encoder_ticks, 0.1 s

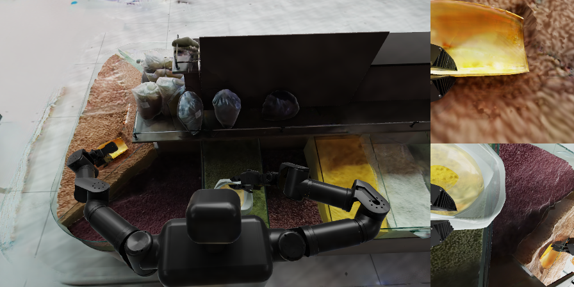R joints 70 -98 -60 -146 -43 25 24, 334 -93 251, 24 70 -68, 94 0 34, 8. L joints 102 129 69 -29 40 -8 -40, 600 573 78, 49 -6 -87, -77 -49 -40, 4. Camera -192 6 1363, 56 -2 -83, -4 -100 0
2840,932,1361,392,1554,2334,2322,8,3210,3520,2833,1717,2501,1962,1593,4

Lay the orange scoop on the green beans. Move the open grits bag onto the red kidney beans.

2825,938,1347,385,1534,2347,2334,0,3180,3493,2826,1663,2490,1989,1596,0
